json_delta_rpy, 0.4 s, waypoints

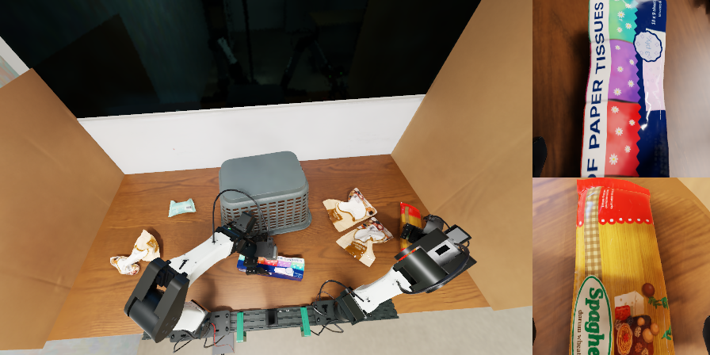R 244 -646 68, 64 -36 -68, -50 -86 -1, 98. L 180 -2 102, -16 -61 -77, -97 23 2, 97. Camera -63 2 894, 63 -3 -77, -9 -100 -3

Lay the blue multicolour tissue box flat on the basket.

{"left": {"position": {"x": -6.4, "y": -5.2, "z": -63.4}, "rotation": {"roll": 1.4, "pitch": 1.3, "yaw": -1.1}}}
